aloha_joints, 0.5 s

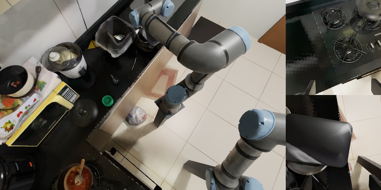R joints -180 -87 -105 -80 85 80, -156 -760 238, -10 3 -99, -17 98 5, 87. L joints -45 -53 -111 -87 69 41, 374 354 403, 46 -4 -89, -1 -100 5, 88. Camera 335 -164 1072, -19 -27 -94, -82 57 0
[-0.791, -0.931, -1.943, -1.513, 1.210, 0.711, 1.00, -3.134, -1.520, -1.832, -1.390, 1.479, 1.401, 1.00]

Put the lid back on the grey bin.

[-0.791, -0.931, -1.943, -1.513, 1.210, 0.711, 1.00, -3.226, -1.441, -1.985, -1.151, 1.555, 1.271, 0.54]
